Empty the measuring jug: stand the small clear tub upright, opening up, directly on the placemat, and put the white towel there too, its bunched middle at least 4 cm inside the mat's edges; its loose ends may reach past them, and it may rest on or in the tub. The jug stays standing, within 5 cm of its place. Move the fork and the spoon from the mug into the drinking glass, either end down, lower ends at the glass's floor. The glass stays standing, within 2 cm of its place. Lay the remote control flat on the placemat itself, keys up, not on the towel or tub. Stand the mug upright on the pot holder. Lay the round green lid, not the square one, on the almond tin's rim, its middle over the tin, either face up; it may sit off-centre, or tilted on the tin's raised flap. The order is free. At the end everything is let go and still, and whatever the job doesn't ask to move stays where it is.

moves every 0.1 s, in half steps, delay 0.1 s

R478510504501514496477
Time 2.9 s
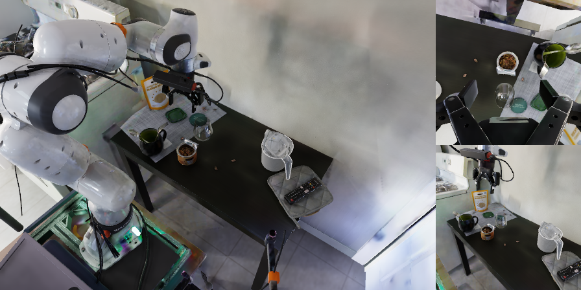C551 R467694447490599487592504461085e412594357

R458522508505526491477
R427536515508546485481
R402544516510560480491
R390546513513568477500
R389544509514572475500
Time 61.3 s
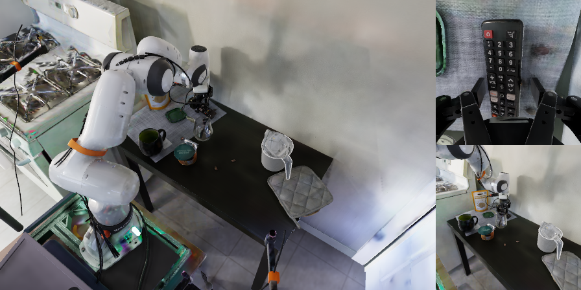C551 R478769526501600501433501426064e439642432

R498498496
R498498496
R498498496
R498498496
R498498496
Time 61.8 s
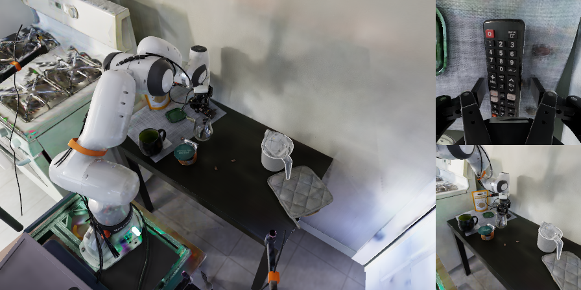C551 R478769525500600501434501425064e439642432

R499496499
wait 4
R499470499
R499442499
R485406478
R468380455
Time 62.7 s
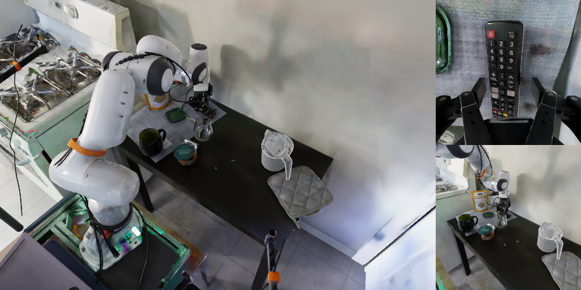C551 R478766526500600501434500425064e438639431

R440382415
R415390379499498499500
R397410352499496499500
R392422336
R392432331501498496461
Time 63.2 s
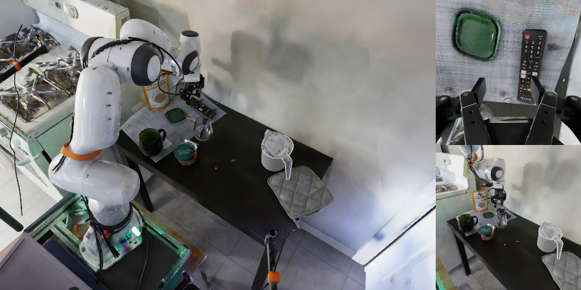C551 R467746514498600500436498423064e432620419

R396438329503498494461
R399442329504500493465
R402444332504500490475
R401450333505500491485
R398454336505498491495
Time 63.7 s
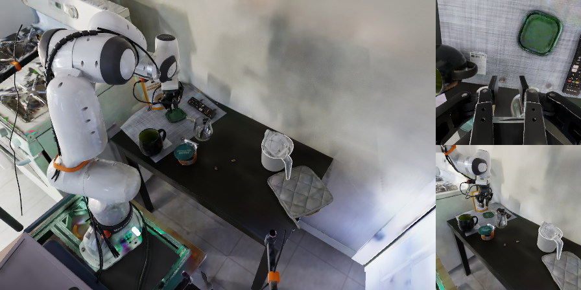C551 R447735487497600498439496421028e423602396

R400472343507500493500
R404486350507500493500
R428516383510502493500
R452538416510502493500
R478536453510504493500
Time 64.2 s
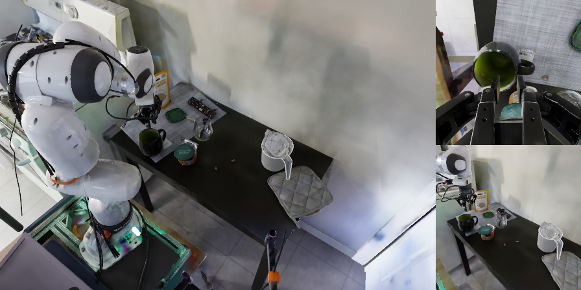C551 R428733462497600497441496419025e417595372

R495526479507504493500
R501512496505504494500
R504502504505504494500
R505502507505504494500
R505502507505504494500
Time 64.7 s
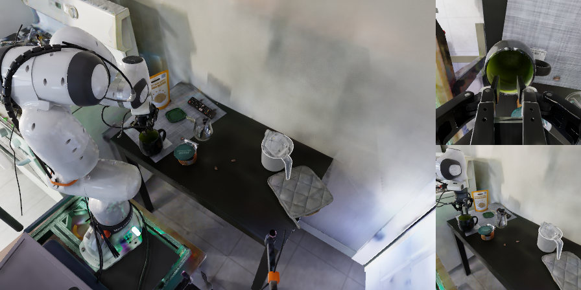C551 R426736457498600498441497419025e416595370

R502502504504502496500
hold
hold
hold
hold
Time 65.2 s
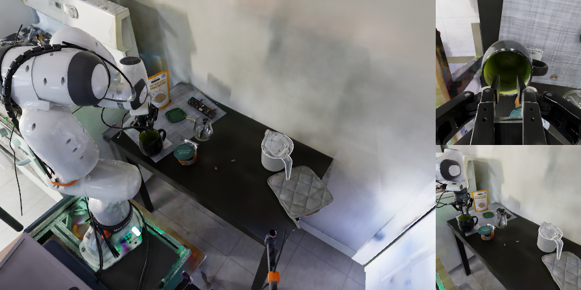C551 R426737457500600500440500420025e416595370

hold
hold
R503522500
R503546500
R501560499
R503570500
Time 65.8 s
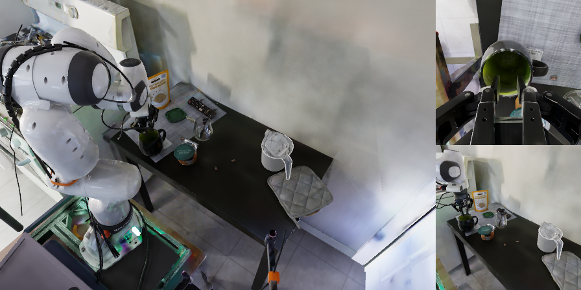C551 R426739457500600502440502420025e416595371

R503566503
R503560506
R503544506
R503528506
R505516507
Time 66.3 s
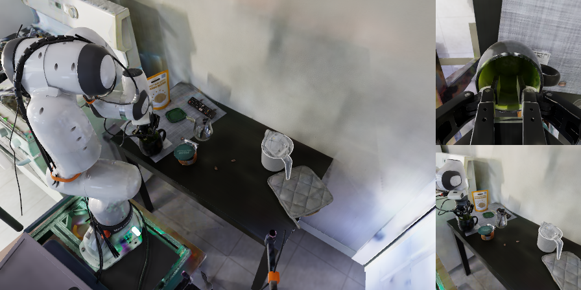C551 R426748456500600501440501420025e418596379

R505510510
R505508510500500500540
R505508510500500500540
R503508508499500501540
R503508506499500501532
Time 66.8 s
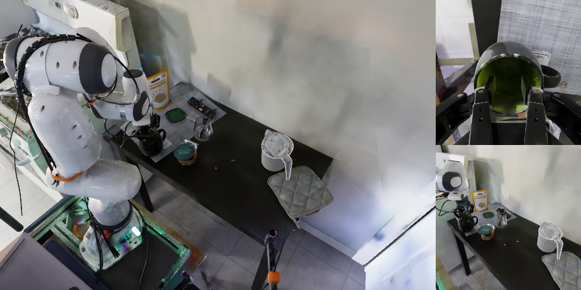C551 R426748457500600502440501420043e418596381

R503506506499500501523
R501504501499500501520
R501504499499500501520
R501504499499500501520
R501504499499500501520
R501504499499500501520
R501504499499500501520
R501504499499500501520
R501484499499500501520
R501466499499500501520
R501450499499500501520
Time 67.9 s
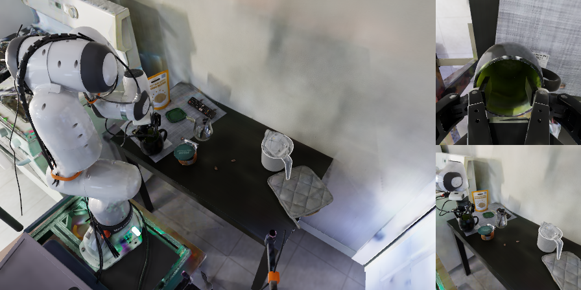C551 R427749458500600501440501420050e418597382

R500434497500500500520
R500438497500500500520
R500446494501500501520
R500458492501500501520
R498468490500500500520
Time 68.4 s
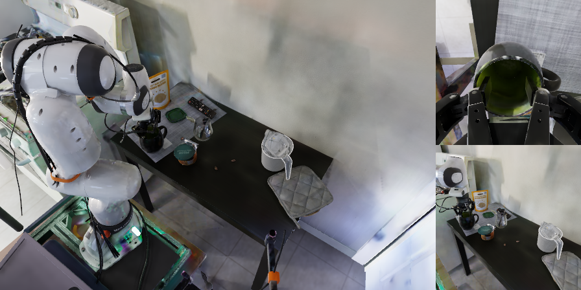C551 R427744459500600500440500420050e417596378

R498472490500500500520
R498474490500500500520
R498476493501500501520
R498480496503500500520
R497488494503500500520
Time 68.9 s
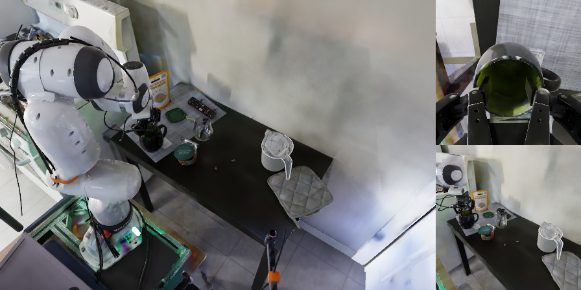C551 R427741458500600500439500420050e417595375

R497496494500498500520
R496502496500498500520
R497504500500498500520
R499506501500500500520
R500504503500500500520
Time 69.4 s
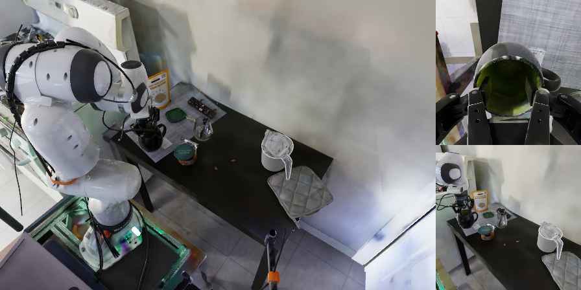C551 R427740457500600501440501420050e417595372

R502504504500500500520
R502504504500500500520
R500504506500500500520
R500504506500500500520
R500504506500500500520
R500504506500500500520
R500504506500500500520
R500502506501500501520
R500500506501500501520
R500500506501500501520
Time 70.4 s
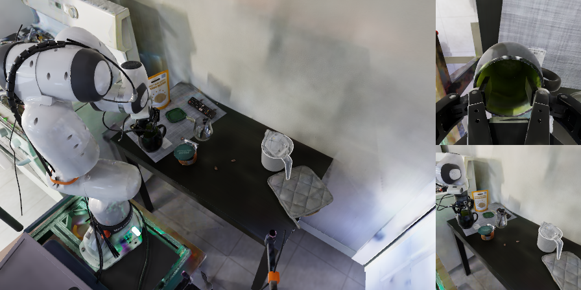C551 R427740457500600500440500420050e417595373

R500500503501500501520
R500500503500500500520
R500500500500500500520
R500500500500500500520
R500500500500500500520
R500500500500500500520
R501470499500500500520
R503438497500498500520
R512392492500496500520
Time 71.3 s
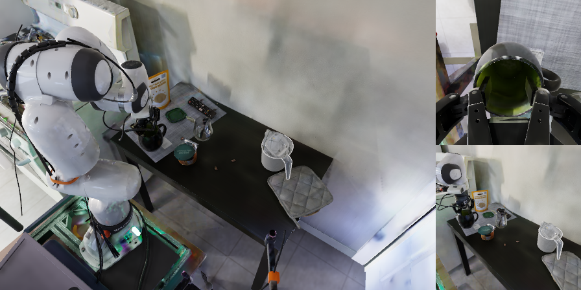C551 R427740458500600501440501420050e416595372

R523354483500496500520
R550336470500496500520
R572334457500496500520
R605366442500492500520
R629398431500490500520
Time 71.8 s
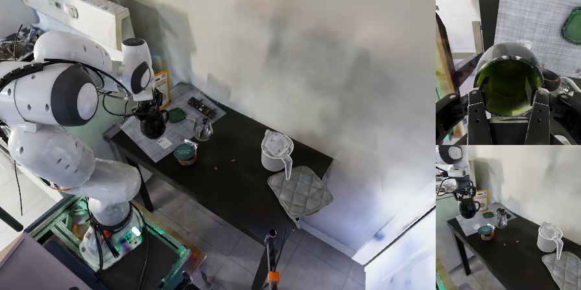C551 R434717457499600501442501418050e414595356

R649438423499488499520
R658464422497490497520
R659480424496490496520
R660484426494490497520
R658486431494490497520
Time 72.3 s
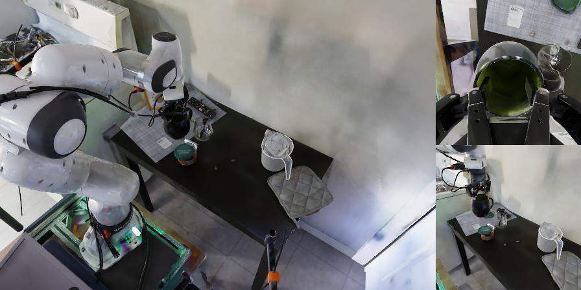C551 R462707446499600504447503415050e414596345

R660486432493490499520
R663488435491490498520
R663490435490490499520
R666492435489490498520
R667492436489490498520
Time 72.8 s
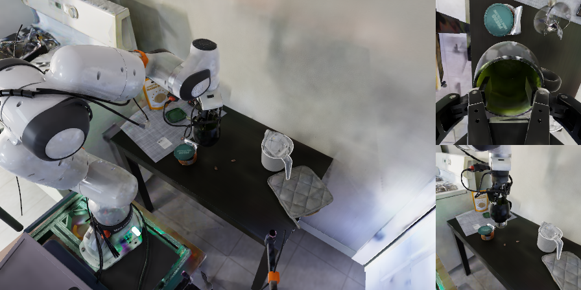C551 R495704433499600506452505412050e418595350

R667492436489490498520
R667492436489490500520
R664492439490490502520
R664492442492490503519
R665492445492490503519
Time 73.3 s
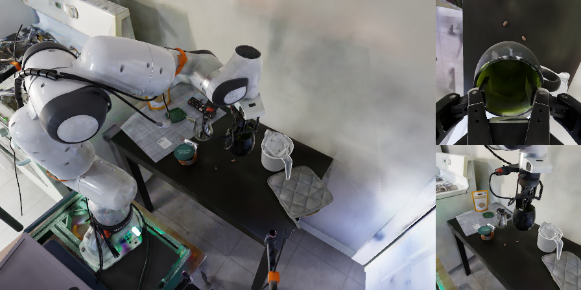C551 R522702422501600505457505410050e427595360

R666492446492490503519
R666494446492492503519
R669494446492492503519
R669502446490490505519
R669512446490488505519
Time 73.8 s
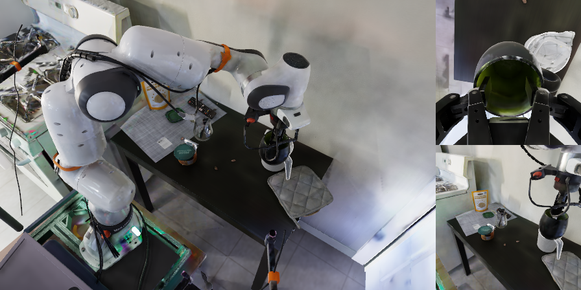C551 R552701411501600505462505408050e441600377

R656548451490488505519
R644582455490490505519
R612622467490492505519
R585646478493494505519
R560654487494496503519
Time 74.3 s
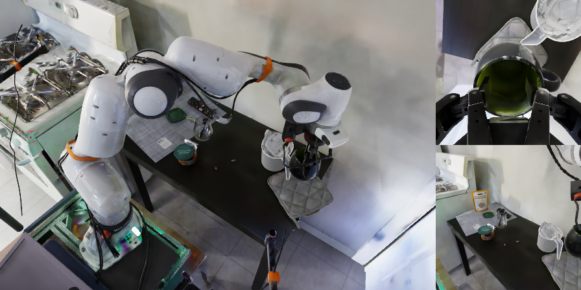C551 R577713402500600503468503405050e461615389

R546652494496496502519
R531626499496498499519
R523600499497498497519
R517562502499498499519
R513536501499500499519
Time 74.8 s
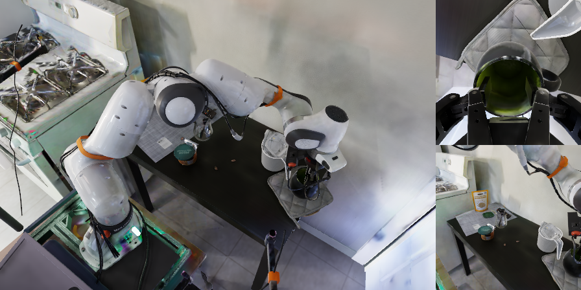C551 R582743401499600501471500404050e473629394

R513520501501500499519
R510516501501502499519
R508516500501502499519
R506514500499502499519
R506514500499500499519
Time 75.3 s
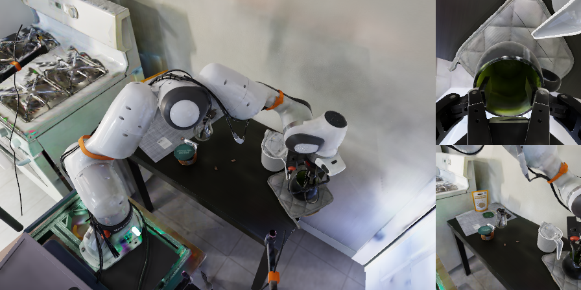C551 R583745401499600502471501404050e474631395

R506514500499500499519
R506514500499500499496
R506514500
R504514498
R504514498
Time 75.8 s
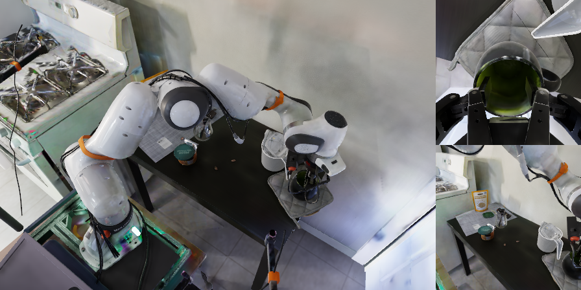C551 R583745401499600502471501404048e474631395

R501512499
R501504499
R501496499
R499492499
R496492499
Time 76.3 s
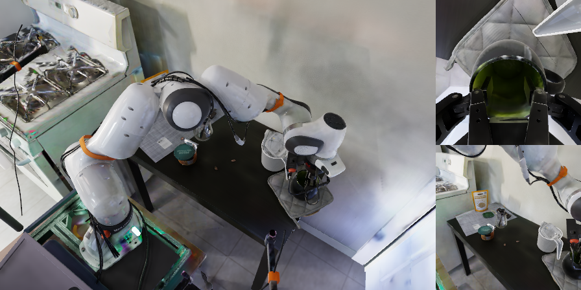C551 R584747401500600501472501404046e475632395

R496494499
R494494500
R494494500
R494494500
R494494500
R494494500
R494494500
R494494500
R496496499
R496498499
R497500497
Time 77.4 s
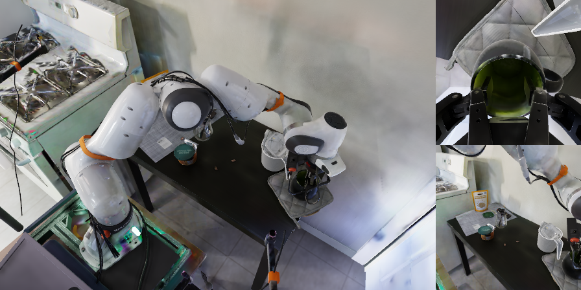C551 R584746401499600502471501404046e475632395

R497502497
R497502497
R497502497
R497502497
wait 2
R499502499500500500484
R499502499500500500484
R500500500500500500487
hold
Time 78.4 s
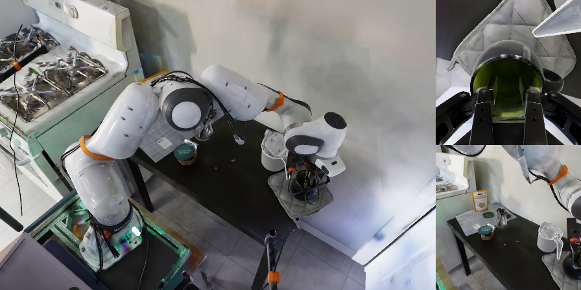C551 R584746401499600501471501404031e475632395

hold
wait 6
R500476500
R500454500
R492426512501502501500
R486406525504506504500
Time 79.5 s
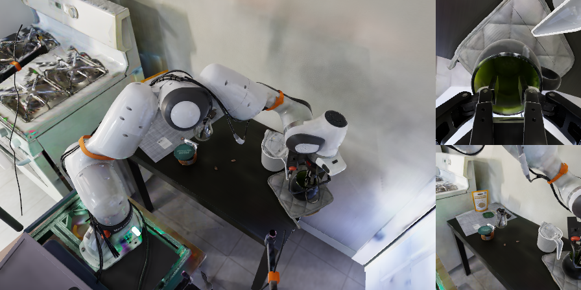C551 R584743401499600501471501404030e474631394

R468418552516516515500
R458436575527524524500
R449458600538532532500
R446474621547536535500
R449484624553540537495
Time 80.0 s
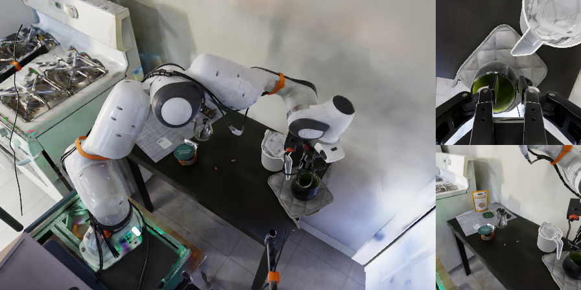C551 R576730412488598514459508409030e471625392

R454486621554542539495
R459492609547538535500
R465498601542534531500
R475518580531526523500
R480538563523518516500
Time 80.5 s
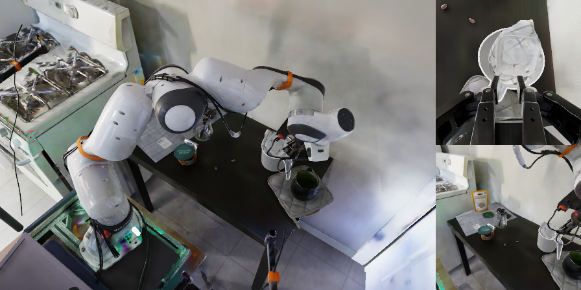C551 R565728433474586544437520425025e473625389

R492536539516512509500
R504528522512510505500
R513518512507508501500
R517512508507508498500
R519510509507506498500
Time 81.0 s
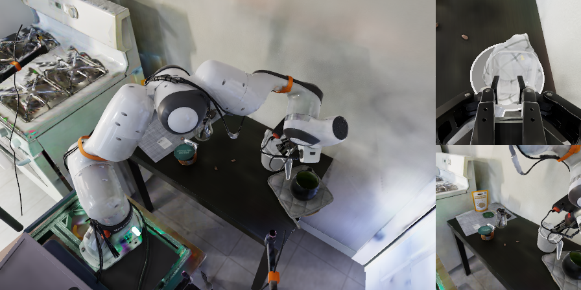C551 R561732438471581550432520429025e473626389

R519510509507506498500
R517510505504504498500
R513510504
R510506504
R507502504
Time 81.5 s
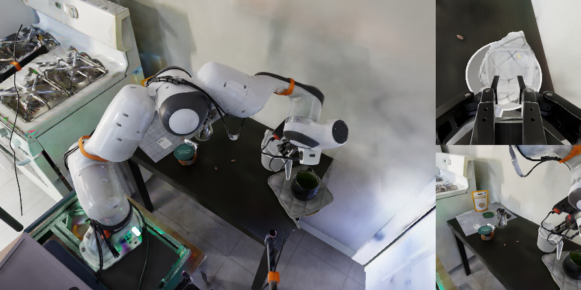C551 R563733439473580553430521432025e474627389

R506500503
R504498501
hold
hold
hold
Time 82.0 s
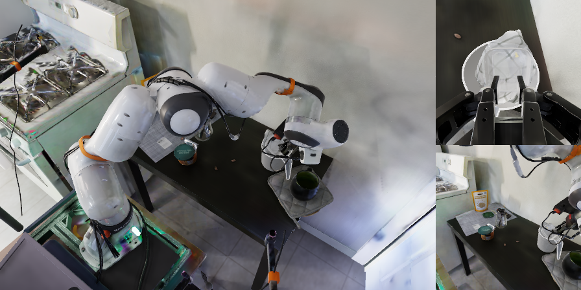C551 R564733439473580553430522432025e474628389

hold
hold
hold
R492516509
R487530518
R481546529
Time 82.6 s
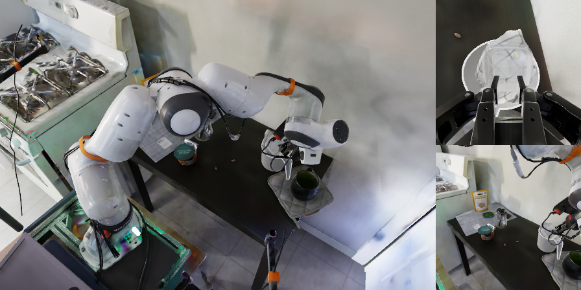C551 R563734440473580553431522431025e475628390

R480554536
R482550532
R483542528
R484534521
R487528518
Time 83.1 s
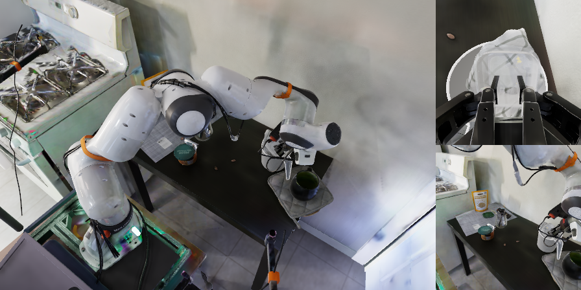C551 R561742445472580553431522431025e476631392

R488518510
R490510505
R492504503
R493502502
R493502502499502499540
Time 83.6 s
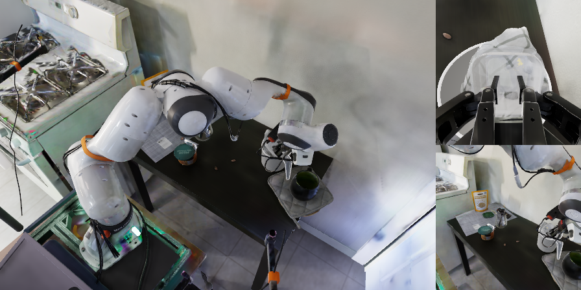C551 R560745447472580553431522431025e476633393

R492500500499502499540
R492498500500502500540
R493494499500502500532
R496492496500500500523
R496494496500500500519
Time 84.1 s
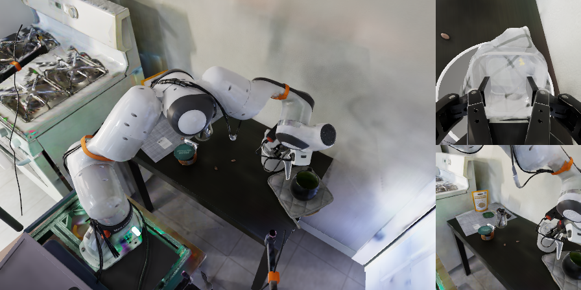C551 R560746447473580553431522431051e476632393

R497496497500500500518
R500496497500500500518
R501498499500500500518
R501500499500500500518
R501500499500500500518
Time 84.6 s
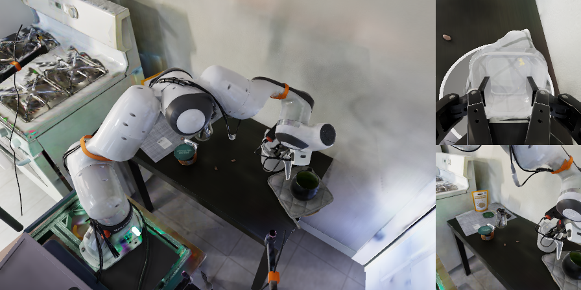C551 R559745447473580553430522432051e475631393

R500500500500500500518
R508480488500500500518
R514460475500500500518
R516426471500500500518
R513396468500498503518
R505394477499498504518
R499404480497498506518
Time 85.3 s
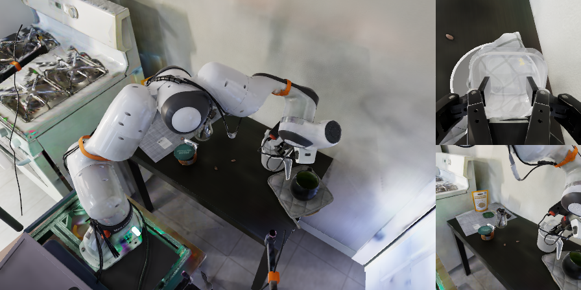C551 R562735444475580555431525432051e474628391

R497440486495498506518
R494472489493500507518
R494496489493500507518
R494506489493500507518
R494506489493500507518
